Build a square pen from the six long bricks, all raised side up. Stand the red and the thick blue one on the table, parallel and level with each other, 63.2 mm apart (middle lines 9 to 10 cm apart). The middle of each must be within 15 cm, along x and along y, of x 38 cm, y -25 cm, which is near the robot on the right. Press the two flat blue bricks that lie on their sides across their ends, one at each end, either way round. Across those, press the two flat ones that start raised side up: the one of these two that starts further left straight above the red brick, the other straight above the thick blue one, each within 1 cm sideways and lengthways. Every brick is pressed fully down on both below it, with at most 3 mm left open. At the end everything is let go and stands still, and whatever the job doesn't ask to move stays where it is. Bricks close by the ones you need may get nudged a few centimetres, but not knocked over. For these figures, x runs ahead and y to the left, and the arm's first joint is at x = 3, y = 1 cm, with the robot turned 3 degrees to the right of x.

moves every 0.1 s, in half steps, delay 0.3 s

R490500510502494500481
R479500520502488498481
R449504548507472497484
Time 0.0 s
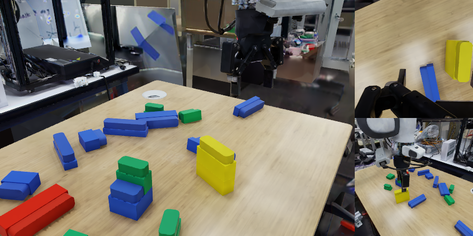C526 R540559401505599486416497447088e600445320

R424508578509456496494
R398522603513444495500
R382538620514436493500
R376556627514432493500
R374566630514430493500
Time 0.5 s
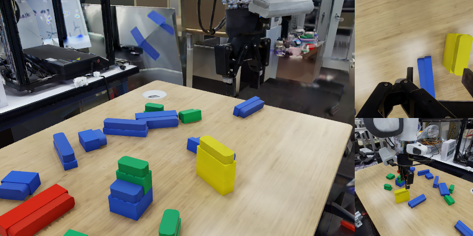C526 R532559407506599492425499434069e594445326

R373572632513430495500
R373572632515430497500
R371568632515430499500
R372566630516430501500
R372558628516430503500
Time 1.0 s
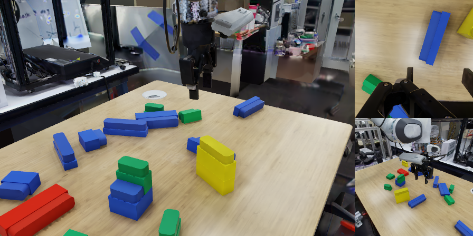C526 R513568425509600504455507411069e577447343

R374550626513432505500
R384534618513438505500
R393520614511442504500
R417510592509454504500
R435502574507466504500
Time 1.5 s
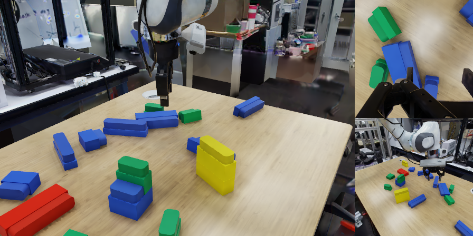C526 R489580447502599516499516401069e560457360

R457500548505478503500
R473496531503486503500
R481496520502492502500
R486494515502494502500
R489494514
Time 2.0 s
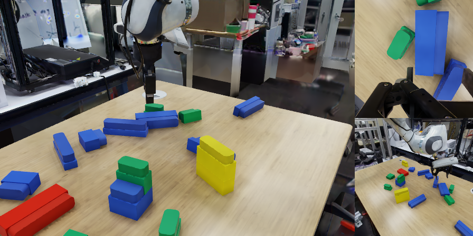C526 R479582457497598519517519403069e554464367

R491496512
R494498511
R496500507
R497500503
hold
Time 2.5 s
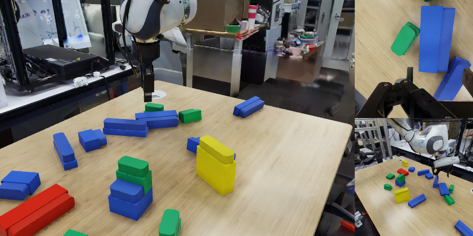C526 R478581459496598520519520404069e553465368

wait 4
R506506501
R512510503
R518532504500504500500
R524550503
R522574501
R518588500
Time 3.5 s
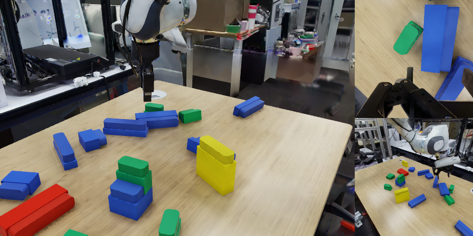C526 R478582460495598520520520404069e553467370

R514588501
R509582504
R507562506
R506546510
R504524511502504498500
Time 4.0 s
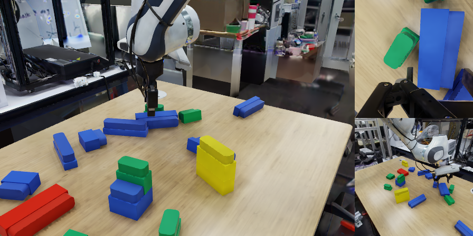C526 R480597460495598519520520404069e551471374

R504512511504506499500
R502502511504506499500
R503500507502506498500
R503500505502506498500
R503500505
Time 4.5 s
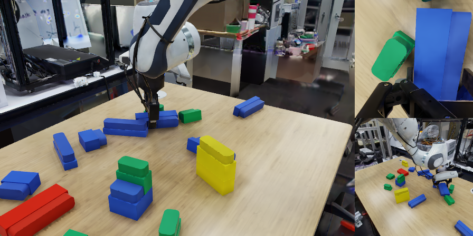C526 R480603461495598519520520404069e549475376

R503500503
hold
hold
hold
hold
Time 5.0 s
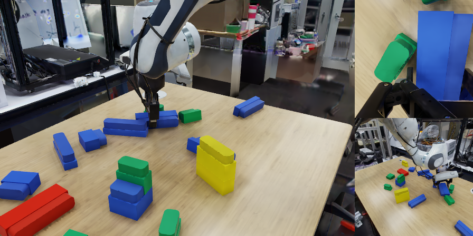C526 R480603462496598520518521404069e549475376

hold
hold
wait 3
R500500500500498500460
R500500500500498500460
R500500500500500500460
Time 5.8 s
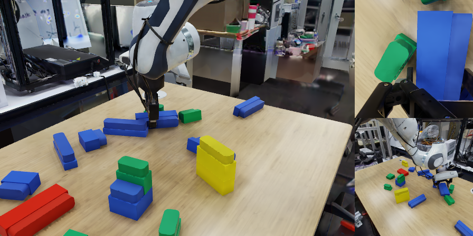C526 R480603462496598521518521404069e548475376

R500500500500500500460
R500502500500500500460
R500500500500500500460
R500494500
R500490500
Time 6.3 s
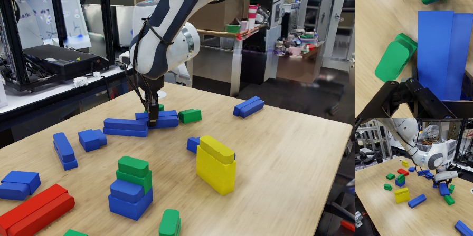C526 R480603462496598521518521404057e548474375

R500460500
R500432498
R503384497
R508346491
R516322481494500499490
R525316471490500498490
R553354444476502497490
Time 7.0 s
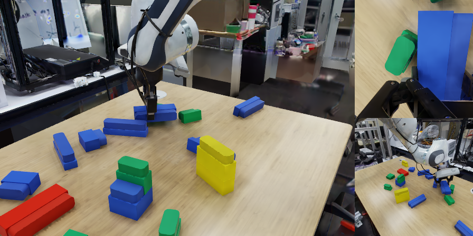C526 R479595464496597522517523404057e550472374

R578394425464506496490
R612452399449510497490
R634492382439512497490
R649518369433514498490
R653524361431516499490
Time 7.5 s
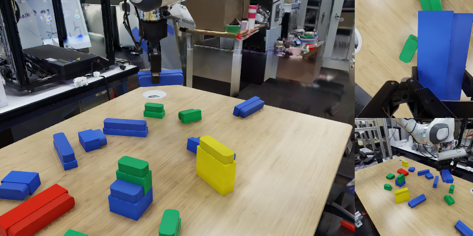C526 R486568460500599514513514402057e559461366

R650520356432516504490
R648514356431518508490
R645510358432518510490
R645508359432520512490
R636514364435520515490
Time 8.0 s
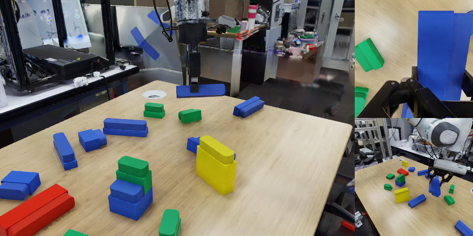C526 R514573441504596473500473404057e567457366

R629520368437520515490
R610538381443518516490
R595556394449516518490
R570570413457514517490
R553578427464512517490
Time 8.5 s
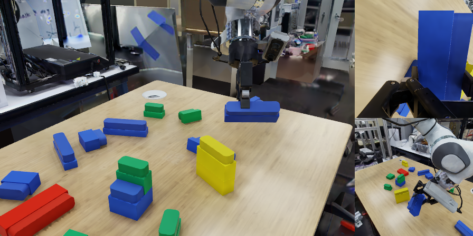C526 R546579417495575434488434426057e575458370

R527568449472508514490
R510556463481506512490
R494540480489504512490
R487528493496504511490
R483518502500504510490
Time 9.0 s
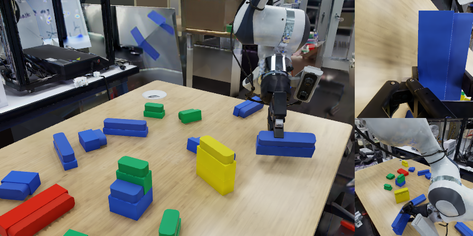C526 R560594405488559420486419443057e577464379

R483512504502504511490
R483506504502504511490
R483504502502504511490
R483502502502504511490
R485502503502504509490
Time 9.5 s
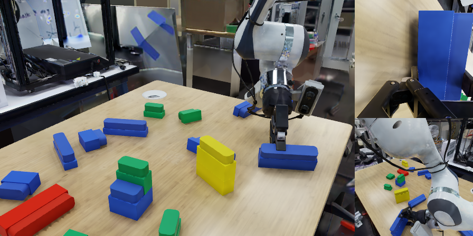C526 R560599404488557419487418445057e577467383

R485502503502504509490
R485502503502504509490
R487502501500504508490
R492500498
hold
hold
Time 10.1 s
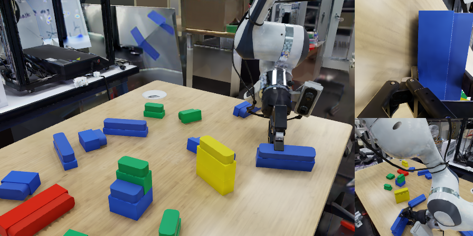C526 R559599404486557419488418444057e577467384

hold
hold
hold
R499500496500498500514
R501500496500498500505
R500498498500498500505
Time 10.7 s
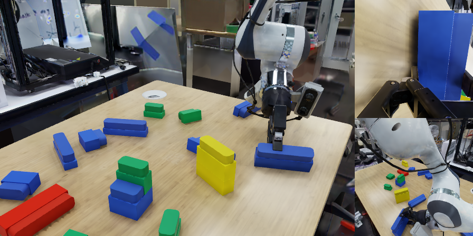C526 R558599404484557419489418444057e577468384

R502496502
R502490509
R505484515
R507470526503500497500
R509458535507500497500
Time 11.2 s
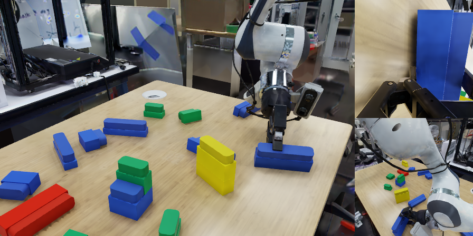C526 R558599404484557419490418444062e577468384

R510426537511500494500
R513396536514500493500
R509362524514498493500
R504340511514496491500
R474354486517490487500
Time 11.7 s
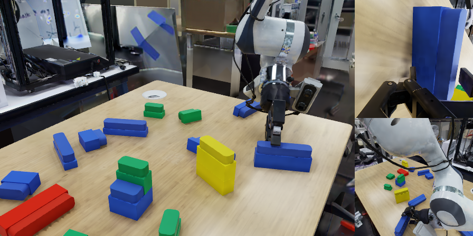C526 R558596409483559421491420441062e578466382

R446378464521484486500
R404424434530472486500
R373460413534464485500
R357488406542460487500
R354500407545460489500
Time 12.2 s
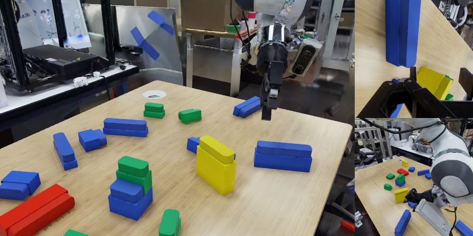C526 R551574411486567427494426433062e579456368

R357502412546460494500
R364500419548462496500
R365500426547462500500
R362498429548462504500
R357498432547462508500
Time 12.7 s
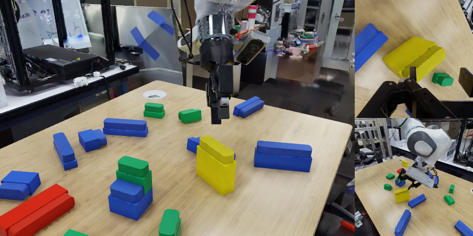C526 R517573393506584445516445418062e573449351

R355498434545464510500
R352500435545464512500
R348498438542464513500
R337500440541464517500
R329504440539464521500
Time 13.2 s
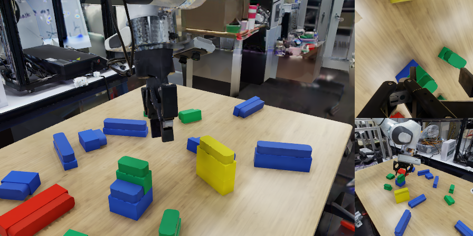C526 R488574378510595472542470414062e568449343

R325508440534464522500
R323512439532464523500
R326524444530466523500
R332534445527468524500
R350550453522472521500
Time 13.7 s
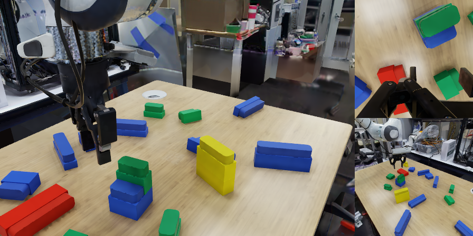C526 R458574363501600497566497425062e560452341

R366560459518476520500
R397554476513484515500
R419544489512490513500
R447524501509498508500
R464508506507502506500
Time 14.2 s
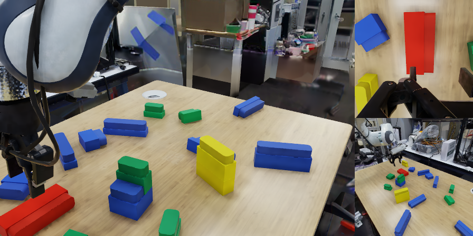C526 R436581353488599508579515440062e548458344

R476496509507502506500
R479492510507504504500
R484492509507504504500
R486494507505504503500
R489496504
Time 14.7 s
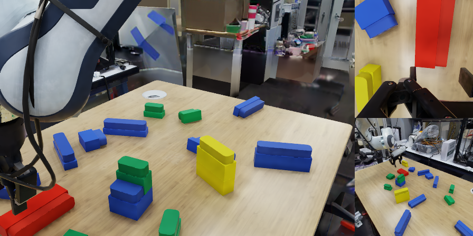C526 R429586351484598509581518444062e542463345

R493498503
R496500501
hold
hold
hold
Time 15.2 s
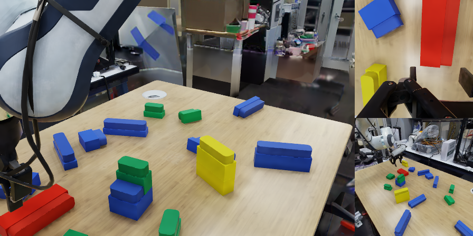C526 R428585352483598512579521443062e541463345

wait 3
R506506510500500500514
R514510519500500500514
R524528532500498500511
R535544538
R534562534
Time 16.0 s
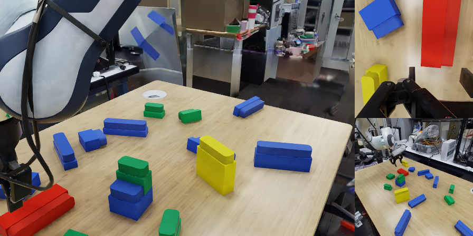C526 R428585353483598512579521443069e541463345

R529572525
R517568514
R509562506
R503546503
R500534502
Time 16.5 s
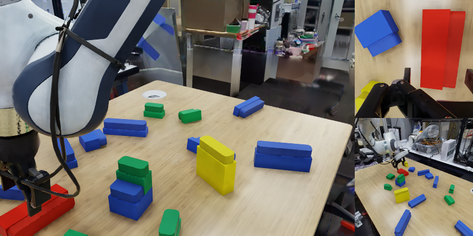C526 R431596359483598512579521443076e539466348

R498518502
R496508501
R496502501
hold
hold
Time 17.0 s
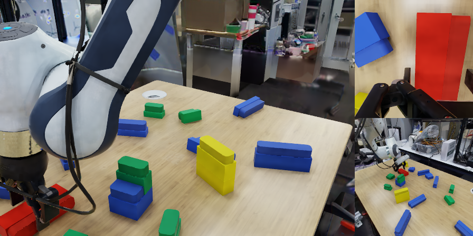C526 R432603359483598511580520444076e536469349

hold
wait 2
R500500500500500500460
R500500500500500500460
R500500500500500500460
R500500500500500500460
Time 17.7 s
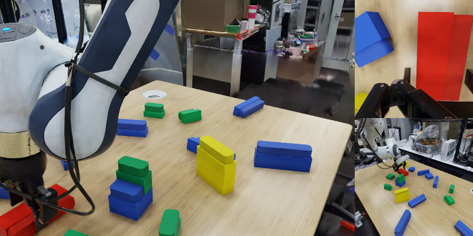C526 R431603360483598512580521443074e535470349

R502500500500500500460
R502500500500500500460
R502496500500500500460
R502490498
R502464498
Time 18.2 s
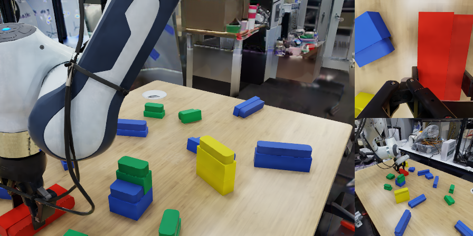C526 R431603360483598512580521443057e536469349

R502438498
R504392499
R509354496
R521328498499500494490
R531316500498500491490
R561342511493504486490
R587374523489508483490
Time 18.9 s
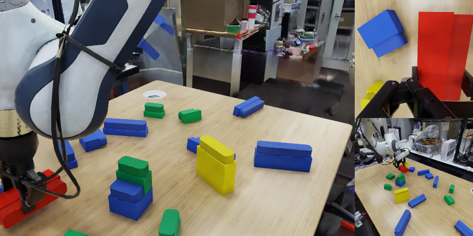C526 R428588360480597513578523442057e541464347

R626426542481516475490
R656466554476524470490
R677494561470528469490
R685504563468530469490
R687504561465532472490
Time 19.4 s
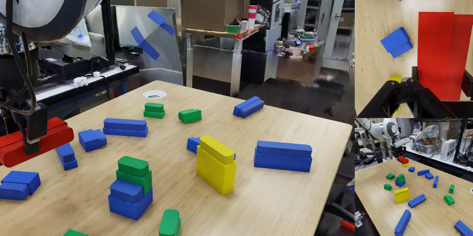C526 R439566368490599509573513433057e554455344

R686502559465532474490
R685498554462532477490
R681496551461532479490
R678494549459532483490
R672494545456532484490
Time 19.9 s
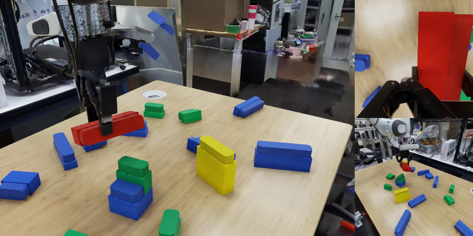C526 R467569383507599492556489418057e562451345

R668494545455534488490
R663494543455534490490
R656494544454534494490
R650496545454534496490
R645500548451534500490
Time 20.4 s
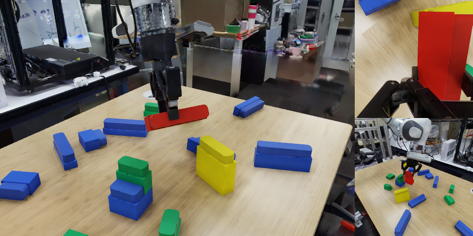C526 R503570400515592465528462412057e569451351

R638500552450536504490
R631502557449536507490
R626504562451536510490
R610518559455532511490
R594534557458528513490
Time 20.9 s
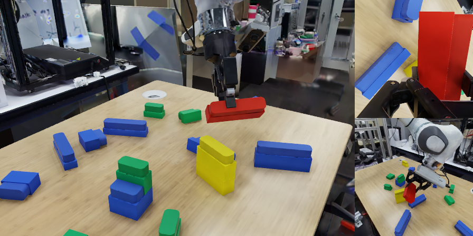C526 R535572412508580441503440420057e573454361

R571560548462524514490
R557578541466520515490
R538584533470516516490
R527582528474512517490
R510564521480508516490
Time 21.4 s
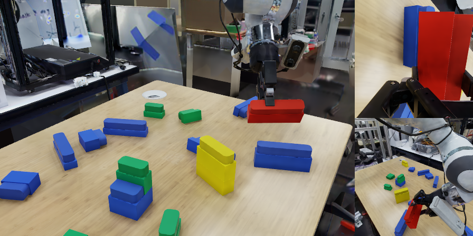C526 R559581423495566425488425434057e577464379

R497544516486506515490
R486520509490504516490
R480502506492502517490
R479488504495502515490
R479482502495502515490
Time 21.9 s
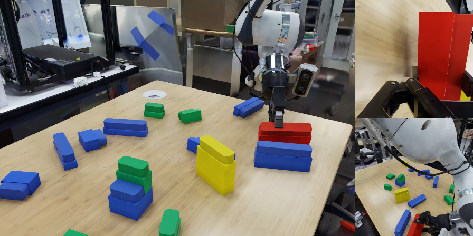C526 R566597426490559420485420442057e578476392

R480480498495502515490
R480480496495502515490
R481480494495502515490
R481480494495502515490
R484484497495502513490
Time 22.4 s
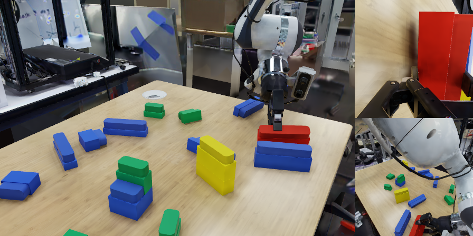C526 R565598427490560420485420442057e578478393

R490488498498502510490
R494494499499502506490
R496498499
hold
hold
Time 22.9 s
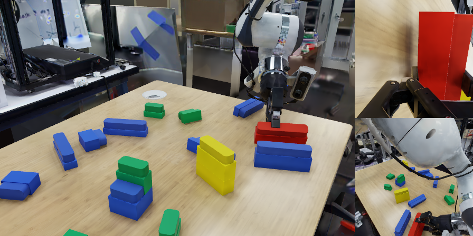C526 R563596427485557419490418444057e578478393

hold
hold
hold
hold
hold
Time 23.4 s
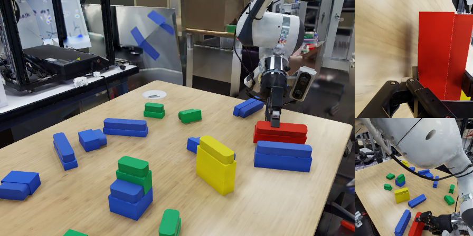C526 R563596427485557419490418444057e579478393

R502504500
R502506502
R503512505
R503518507
R503522507
R501524506
R501522506
R501520506
R500516508
R500514508
R500512508
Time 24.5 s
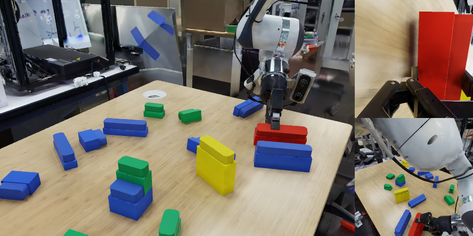C526 R563598427485556418490417445057e579479394

R500512508
R499512506
R499510504
R500506502
hold
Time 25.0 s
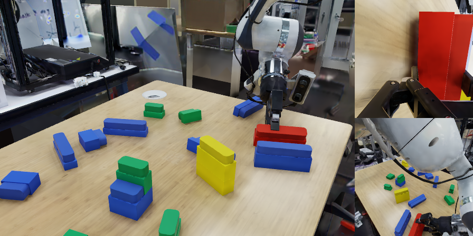C526 R563598427485556419490417445057e578480395

hold
hold
R500500500500500500514
R500500500500500500505
R500498502500500500505
R500496502
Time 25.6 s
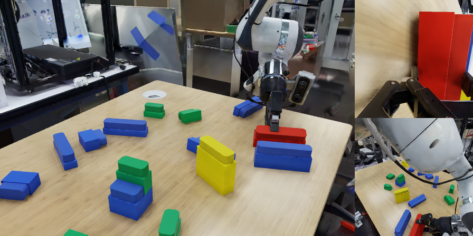C526 R563599427485557419490418444057e578480395

R503492507
R504486511
R504476517500500500500
R506468522502500498500
R507448524505500497500
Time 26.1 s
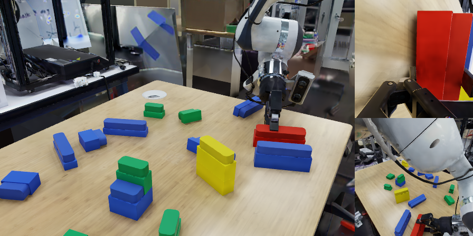C526 R563599429485557420490418444062e579480395

R509428524509500496500
R507396516511502494500
R503370505512502492500
R481378482516512491500
R458398458521522490500
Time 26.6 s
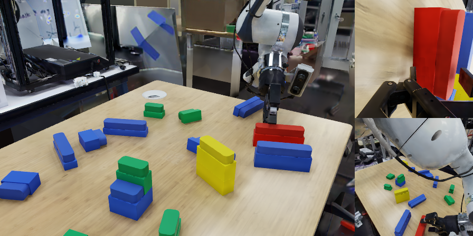C526 R563596435484561423490421439062e579479394

R422448428530538486500
R389492406539550482500
R373518389542558478500
R369524378542560474500
R385516381540558474500
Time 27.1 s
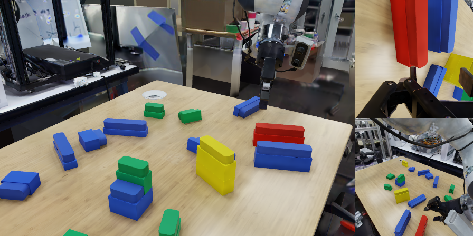C526 R553581437477575438476434429062e579464379

R401506389537554473500
R434494410527544479500
R460488430519534486500
R489486455512522492500
R508488471507514497500
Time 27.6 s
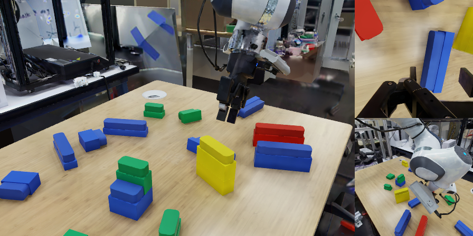C526 R529587424474590465446456428062e576452360

R515492479502508498500
R512494480
R511494480
R510494482
R510492484
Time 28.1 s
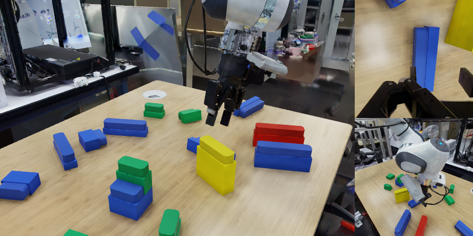C526 R524586419475593473437464431062e577449351

R507492487
R504494493
R501498496
hold
R496502501
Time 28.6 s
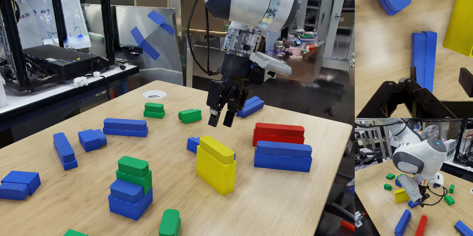C526 R526585417475593474436464433062e578448350

R497504503
R497504503
R499504504
R499504504
R499504504
